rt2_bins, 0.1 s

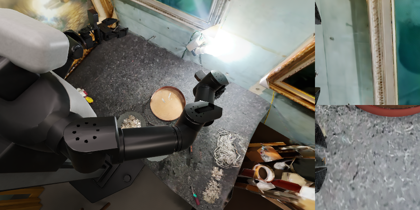R 518 -408 19, -1 0 -100, 90 -44 0, 28. L 597 225 243, 96 -14 -23, -15 -99 0, 92. Camera 58 -395 951, 30 21 -93, 57 -82 0

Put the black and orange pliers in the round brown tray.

0 115 127 135 129 127 117 173 128 128 128 128 128 128 0
